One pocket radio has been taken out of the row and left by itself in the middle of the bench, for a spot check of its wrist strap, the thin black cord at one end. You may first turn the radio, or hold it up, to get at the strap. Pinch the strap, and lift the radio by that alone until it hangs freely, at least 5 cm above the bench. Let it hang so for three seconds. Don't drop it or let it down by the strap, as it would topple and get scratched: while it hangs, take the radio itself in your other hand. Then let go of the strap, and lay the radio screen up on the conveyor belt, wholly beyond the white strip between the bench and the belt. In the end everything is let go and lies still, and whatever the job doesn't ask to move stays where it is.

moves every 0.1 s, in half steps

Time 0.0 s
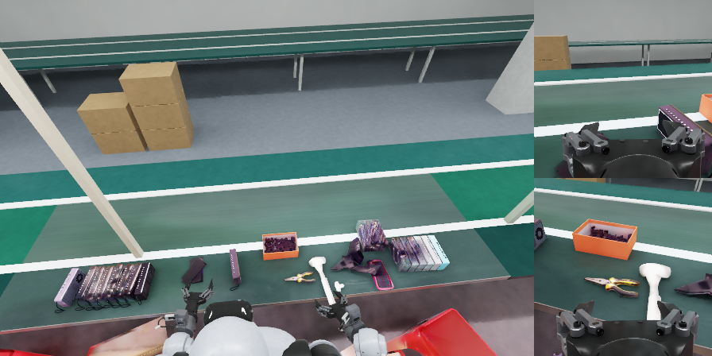C544 R551787357472556578594501534090e560745211 L419784379507527596600498493090e409764216

R488502503500496500460
R475504506502492500460
R453508511504484500460e543488512
R434512514504476500460e556488522
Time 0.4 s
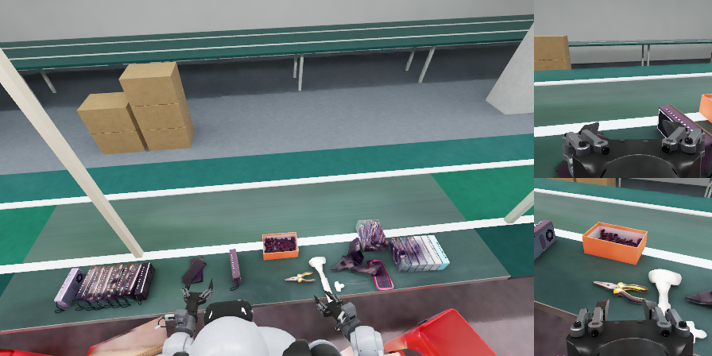C544 R544788359465554576591499541042e564745213 L419784379507527596600498493090e409764216

R449514505502482500471
R449512509502482500484
R436512514504478500500
R428512517506474501500e554506544
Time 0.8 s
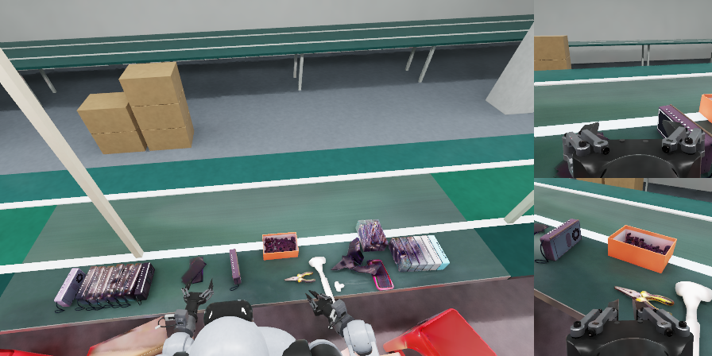C544 R532790361454552572584498555019e572745218 L419784379507527596600498493090e409764216

R455510510502484500500e541498530
R455510510502486500500
R439512512504480500500
R428512515504474498500
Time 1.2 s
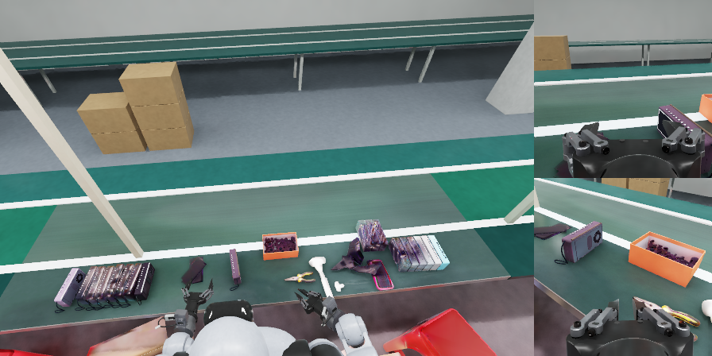C544 R521792364445551566576496565019e579747226 L419784379507527596600498493090e409764216

R455508510502484498500
R453508511504484500500
R439514512504478500500
R430514515504474500500e535520572
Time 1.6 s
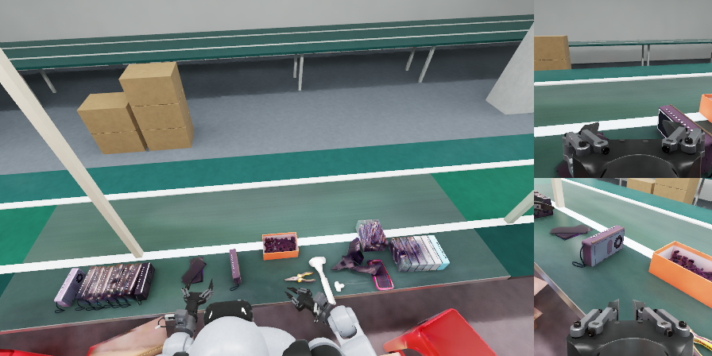C544 R509794366436549559566494575019e585751236 L419784379507527596600498493090e409764216

R457508510502484500500e525510549
R455510510502484498500
R439512512504480500500
R428512517506476501500
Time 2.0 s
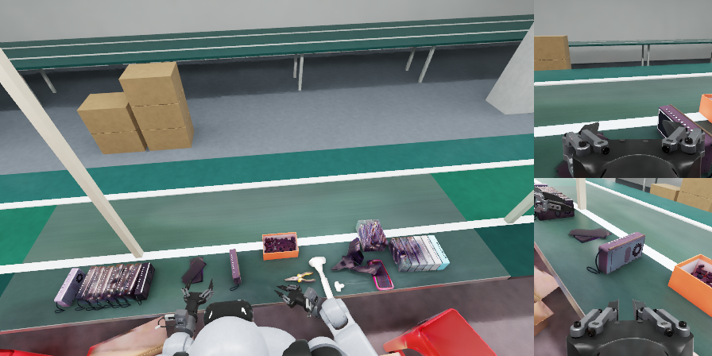C544 R498795368429548551555492583019e588755248 L419784379507527596600498493090e409764216

R455510510504484500500
R455512510504484498500
R441516512504478498500
R430514517504474500500
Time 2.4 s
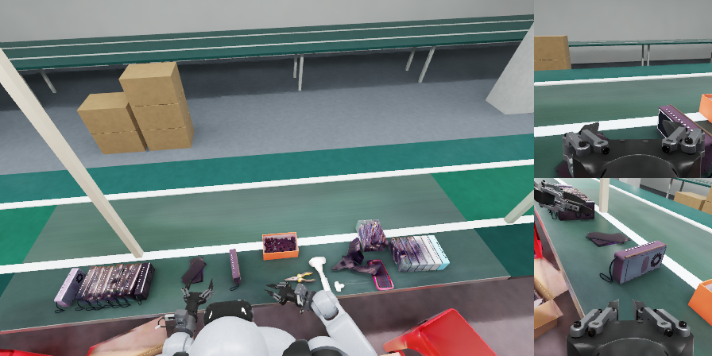C544 R486798370422547542542489590019e588760260 L419784379507527596600498493090e409764216

R461510512502486500500
R461516512502486500500
R447524511504480498500
R444522515504480498500
